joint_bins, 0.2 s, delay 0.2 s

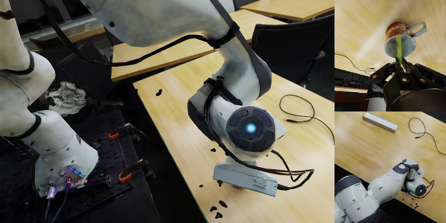R joints -39 33 7 -122 56 149 -127, 521 -240 116, 36 34 -87, -68 73 0, 17. Camera 240 -487 628, 20 72 -66, 89 -41 -18

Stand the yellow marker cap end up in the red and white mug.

128 128 128 128 128 128 128 0
